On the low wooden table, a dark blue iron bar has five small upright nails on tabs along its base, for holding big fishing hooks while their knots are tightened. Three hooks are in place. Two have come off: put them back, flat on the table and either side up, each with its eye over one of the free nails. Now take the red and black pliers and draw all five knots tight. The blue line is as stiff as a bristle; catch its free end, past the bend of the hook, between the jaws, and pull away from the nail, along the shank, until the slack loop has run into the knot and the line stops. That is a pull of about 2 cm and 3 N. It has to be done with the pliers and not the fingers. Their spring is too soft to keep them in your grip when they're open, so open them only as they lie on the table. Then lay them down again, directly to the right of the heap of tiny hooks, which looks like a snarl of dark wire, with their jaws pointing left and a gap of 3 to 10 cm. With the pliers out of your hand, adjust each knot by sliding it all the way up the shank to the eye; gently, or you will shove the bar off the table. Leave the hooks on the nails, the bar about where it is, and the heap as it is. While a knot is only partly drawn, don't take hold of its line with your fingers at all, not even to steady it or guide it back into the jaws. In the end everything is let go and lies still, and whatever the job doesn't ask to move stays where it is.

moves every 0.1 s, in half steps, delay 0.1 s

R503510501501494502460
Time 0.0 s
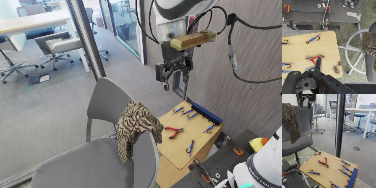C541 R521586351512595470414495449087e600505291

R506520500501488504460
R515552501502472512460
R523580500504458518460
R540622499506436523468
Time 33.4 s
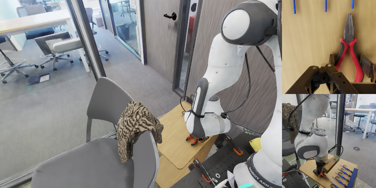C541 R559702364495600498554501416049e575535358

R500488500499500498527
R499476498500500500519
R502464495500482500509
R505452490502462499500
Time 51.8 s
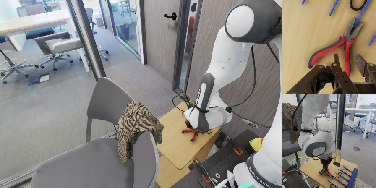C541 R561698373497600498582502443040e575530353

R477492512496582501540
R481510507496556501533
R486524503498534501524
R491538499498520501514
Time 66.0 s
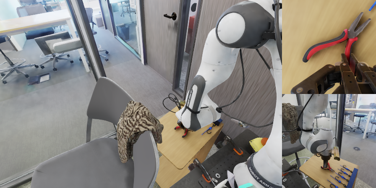C541 R550701376496600498592503461010e569533353

R524502515
R525502517
R524502515
R516502509
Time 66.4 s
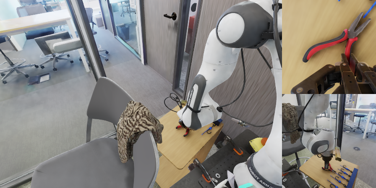C541 R553701378497600499592502461010e570533354

R510500505
R503500501499498503521
R500498500499498503521
R500490500499498503521
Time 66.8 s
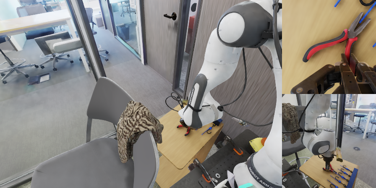C541 R554701379497600499592503461016e571533355

R502482499499498503511
R499472504498518501500
R494462508498538501500
R488464515496570499540
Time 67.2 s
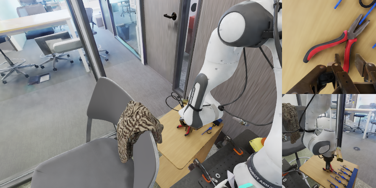C541 R555701380496600499591503459032e572532355

R481468517494594500540
R476476515494592500540
R472482512494584500540
R477500502494556502533
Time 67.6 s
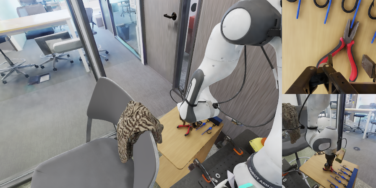C541 R554698384497600500568502427059e572531353

R482516496496534501523
R488530491496520501514
R493542492496512501500
R492536494498510501500
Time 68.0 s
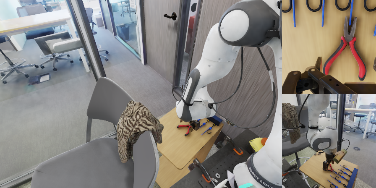C541 R552699384496600499556501417087e570532353

R491526499501508502500
R492514501501508502500
R492506501501508502500
R492502501501508502500
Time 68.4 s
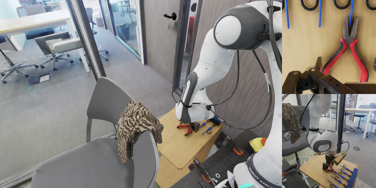C541 R552703383497600498556500417087e569535356

R494502500501508502500
R494502500501506502500
hold
hold
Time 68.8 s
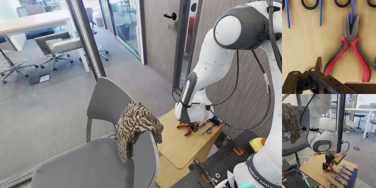C541 R551703384496600498553500415087e569535356

hold
hold
hold
hold
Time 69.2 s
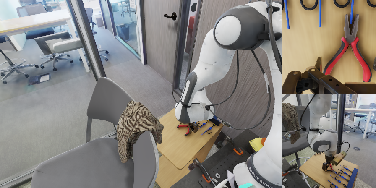C541 R551703384496600498553500415087e570535356

R500498500500500500460
R500498500500500500460
R502498499500500500460
R502496499500500500460
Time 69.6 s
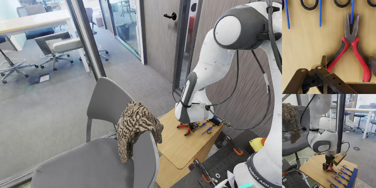C541 R551703384496600498553501415068e570535356

R502496499500500500460
R502494499500500500460
R499494498500500500460
R499494496500500500460
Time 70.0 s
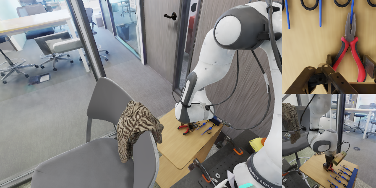C541 R551703384496600498553501415058e570535356

R494492494
R488492491
R483492487
R480492484
R474492481
R477492483
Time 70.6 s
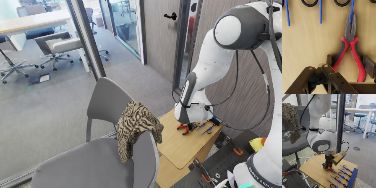C541 R549703383495600498552501415058e569535356

R479492482
R481492483
R484492484
R486492486
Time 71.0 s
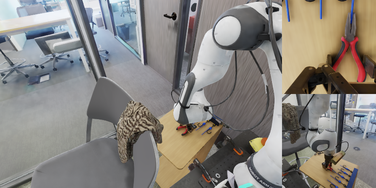C541 R548703382496600498552501415057e568535355

R487492488
R489492487
R492492488
R494492489
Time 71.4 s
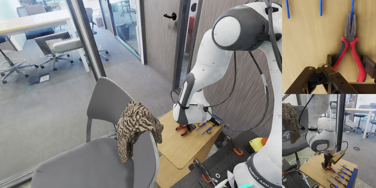C541 R547703382496600498552501415058e567535355

R497492491
R497492492
R501492496
R503492497
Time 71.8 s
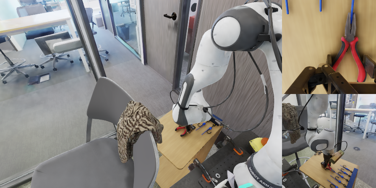C541 R546703381496600498552501415058e567535355

R503492497
R502494499500500500527
R500498500500500500527
R500488500500500500527
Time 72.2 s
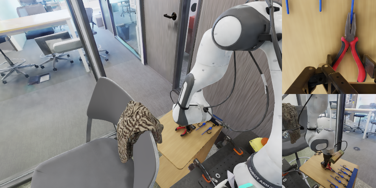C541 R546702381496600498552501415061e567534354

R501476502500500500519
R508468499500482500509
R518460496500466500500
R528470488500434500460
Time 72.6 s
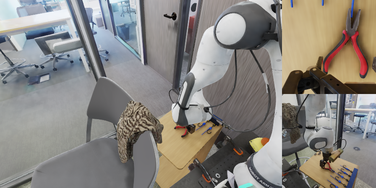C541 R544699380495600500556502417084e567532352

R535482484502410499460
R539494484501412497460
R538502489500420500461
R532514500500446500471
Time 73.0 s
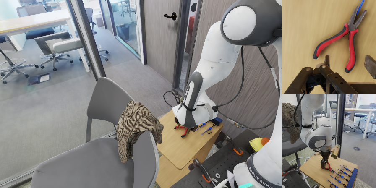C541 R546696376496600499582503443058e569528349

R524524508500468500482
R520534514502484499492
R516544516503490501500
R514544516503492501500
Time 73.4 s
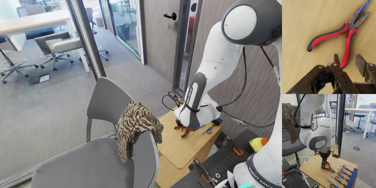C541 R547696374496600498590503457034e569528349

R514540516500492500500
R513532519500494500500
R510526524
R509524526
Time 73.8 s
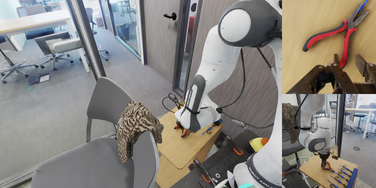C541 R548699373496600498590502458035e569530351

R509524526
R509524525
R508520516
R503512509
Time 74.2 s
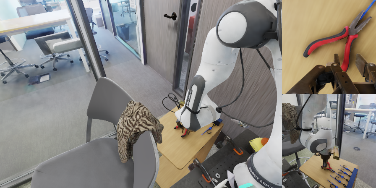C541 R549700376496600498591503459035e569532352

R501506502
hold
R497494497
R497494497
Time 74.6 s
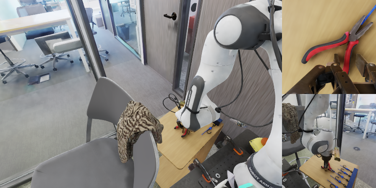C541 R550702377496600498591503460035e569534355

R497494497
R497492497500500500466
R497492497500500500466
R498494494500500500469
R501494496500500500480
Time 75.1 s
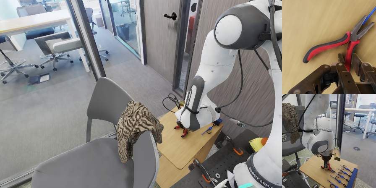C541 R549702377496600498592503460016e569534355

R492494490500500500490
R485492486500500500490
R473488482500500500490
R463486479
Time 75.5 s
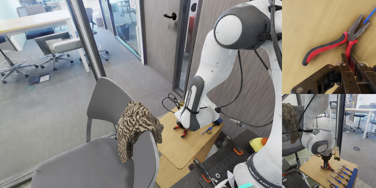C541 R548702377496600498592503461010e568534354

R461486492
R465486508499506498490
R473488537499508498490
R479492560497510499490
